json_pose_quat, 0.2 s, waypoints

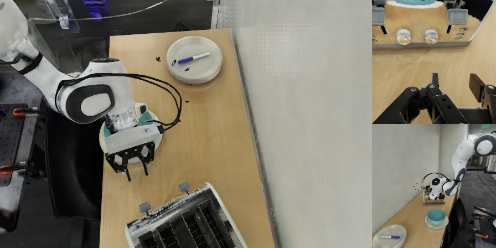R 570 -173 122, 11 -59 -80, -95 -30 9, 48. Camera 701 -424 926, 3 45 -89, 100 -6 0
{"arm": {"position": [0.570, -0.173, 0.122], "rotation": [0.217, 0.775, -0.549, 0.227], "gripper": 0.048}}

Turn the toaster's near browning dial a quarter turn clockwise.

{"arm": {"position": [0.604, -0.208, 0.105], "rotation": [0.270, 0.800, -0.476, 0.245], "gripper": 0.049}}
